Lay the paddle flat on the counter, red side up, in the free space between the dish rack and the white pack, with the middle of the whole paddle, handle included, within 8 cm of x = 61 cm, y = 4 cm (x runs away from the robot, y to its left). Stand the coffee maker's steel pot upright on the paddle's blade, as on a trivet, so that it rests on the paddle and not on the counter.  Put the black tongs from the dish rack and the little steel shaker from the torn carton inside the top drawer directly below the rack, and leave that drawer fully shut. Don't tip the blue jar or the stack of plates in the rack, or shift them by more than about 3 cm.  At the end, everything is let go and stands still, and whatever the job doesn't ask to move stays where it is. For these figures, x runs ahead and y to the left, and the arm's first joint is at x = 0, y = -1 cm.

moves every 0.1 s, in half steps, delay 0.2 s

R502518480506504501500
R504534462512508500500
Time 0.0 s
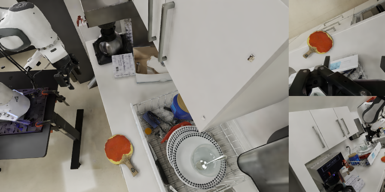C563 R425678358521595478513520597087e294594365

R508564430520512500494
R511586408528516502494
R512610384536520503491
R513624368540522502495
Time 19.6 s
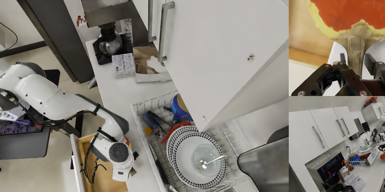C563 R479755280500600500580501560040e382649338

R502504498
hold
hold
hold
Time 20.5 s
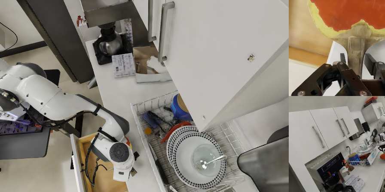C563 R479756280500600499580501560040e382649339

R447488618502536500490
R429478645502542500490
R414470658504546501490
R405468664504546501490
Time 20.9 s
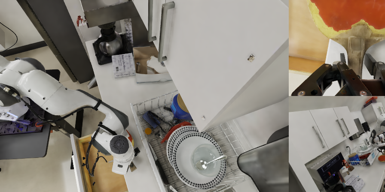C563 R479758291501600498588500548040e381644345

R398470665506544501490
R401474663506540499490
R403480662506534499490
R410484659506526499490
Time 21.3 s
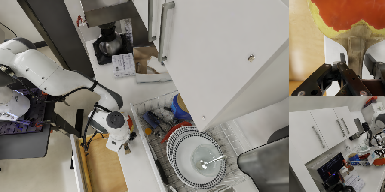C563 R473756311500600497595501532040e378633356

R414488658506520499490
R421490655504516499490
R426492652504512499490
R429494647504508499490
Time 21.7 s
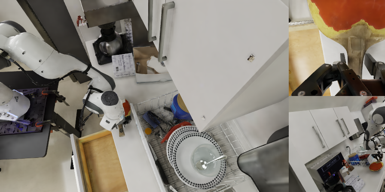C563 R465756338500600498598501522040e372623368

R432494639504506501490
R450512604502506500490
R465528572
R477536534
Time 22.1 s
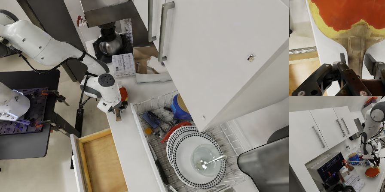C563 R460758358500600499598500520040e368620375

R484540507
R487536495
R491530496502506498490
R492518500504506499490
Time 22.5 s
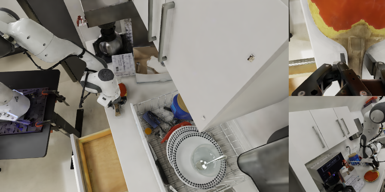C563 R458764365500600498598501520040e369622378

R492510500504506499490
R494504501504506499490
R493502503504504499490
R493502503504504499520
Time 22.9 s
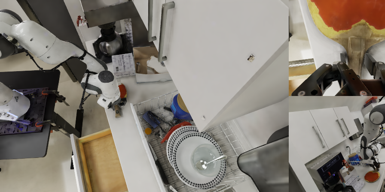C563 R458766364500600498598500520040e370623378

R494502501504504499520
R494502501504504501520
R492502500504502501513
R491502502
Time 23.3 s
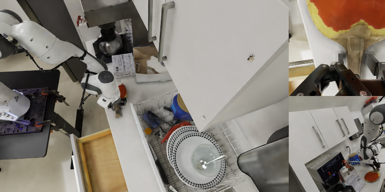C563 R458766364500600499598500519052e370623378

R491500502
R492500500
R494498501
R494498499
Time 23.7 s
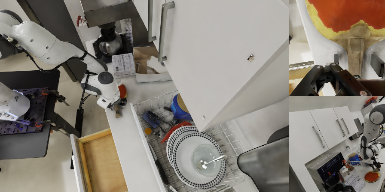C563 R457766365500600500598500518060e370623378

R496496499
R498496500
R498496500
R500496500
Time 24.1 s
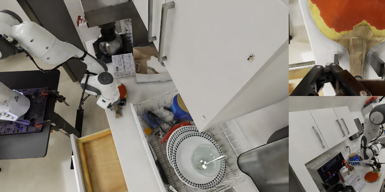C563 R457766364500600500598500518060e370623378

R500496500
R500496500
R498496502
hold
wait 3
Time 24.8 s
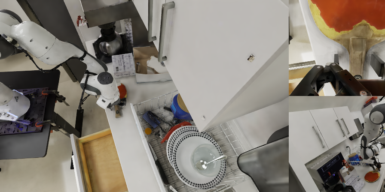C563 R457766364500600500598500518060e370623378

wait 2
R498476500
R495452497
R491416492498494500500
R487386485496486501500
R493380474491468504500
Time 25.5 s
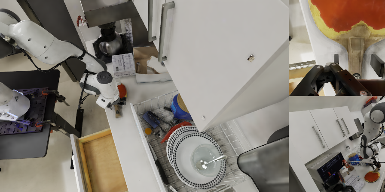C563 R457762365502600501598498518060e367620377

R501384467489452504500
R514400460485436503492
R526416452483424505492
R540422447479412504490
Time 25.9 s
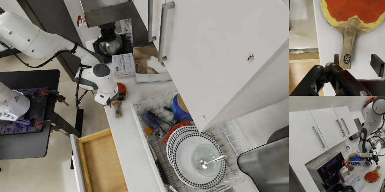C563 R459744362503600499592498538057e361612374

R553422440477402503495
R564422438477396503490
R570422439476392505495
R573430444474390507493
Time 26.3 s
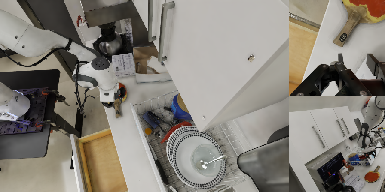C563 R464734356506600493569501572046e357609371

R575440446473388511500
R575456452471388512494
R578468457470388514500
R584488460468388518495
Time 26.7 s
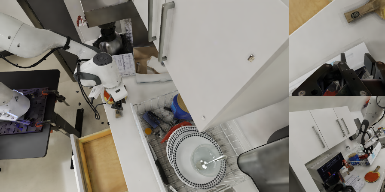C563 R474721348512598487512512599038e358609367

R587504463467390520500
R590522468465390521500
R592534470465392523500
R593542474462392525500
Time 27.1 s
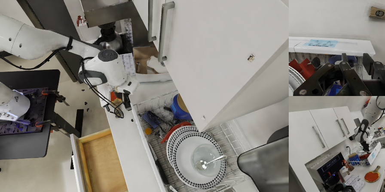C563 R483718345515597482455523586034e362613364

R595548477462394525500
R596550479462394525500
R596552479460394524500
R594552479462396525500
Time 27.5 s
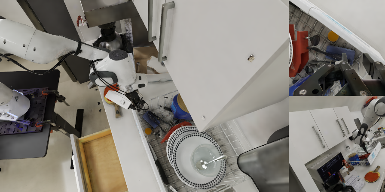C563 R492721343517596476418527550034e368619363

R592550480463398523500
R586548481465406521500
R582546480467414520500
R575542483470424516500
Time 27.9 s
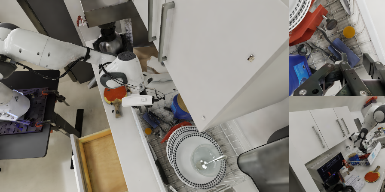C563 R502726342521593471402520495034e375628362

R571540484475432513500
R564538487478442510500
R560536488480450508500
R551532488485462505500
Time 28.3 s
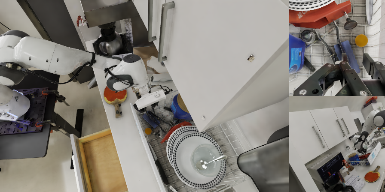C563 R510730341525592469411508455034e380635360

R545530489487470503500
R537526491490482500500
R530524492492490498500
R524522493494494499500
